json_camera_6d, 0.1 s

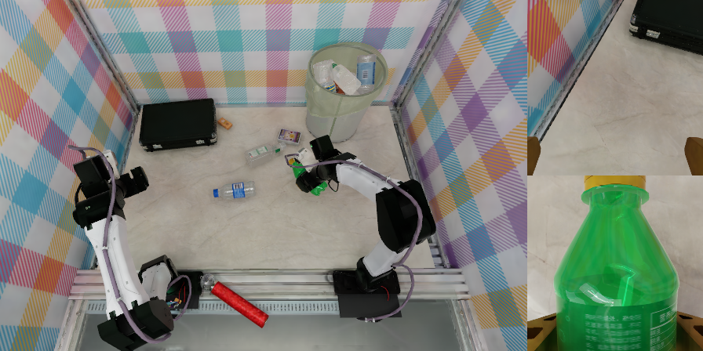R 158 9 1029, -24 16 96, 73 -62 29, 58. L -406 19 823, -29 -21 94, 91 -37 19, 92. Camera 970, -2 -50 -87
{"right": {"position": [0.158, 0.009, 1.029], "rotation": [-0.635, -0.772, -0.034, 0.733, -0.616, 0.289], "gripper": 0.058}, "left": {"position": [-0.406, 0.019, 0.823], "rotation": [-0.308, -0.905, -0.295, 0.907, -0.372, 0.195], "gripper": 0.092}}

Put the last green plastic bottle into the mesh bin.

{"right": {"position": [0.173, -0.048, 0.967], "rotation": [-0.543, -0.816, -0.198, 0.797, -0.575, 0.185], "gripper": 0.036}, "left": {"position": [-0.406, 0.019, 0.823], "rotation": [-0.307, -0.905, -0.295, 0.908, -0.372, 0.195], "gripper": 0.092}}
